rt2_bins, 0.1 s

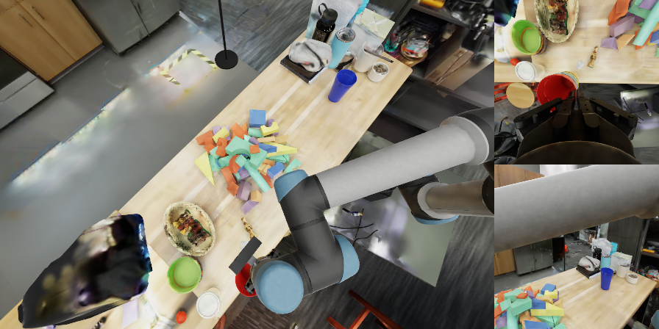R 325 552 235, 2 7 -100, -22 -97 -8, 3. Camera 407 477 917, 14 -26 -95, -88 -47 0

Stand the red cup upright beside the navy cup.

0 128 128 133 128 128 128 255
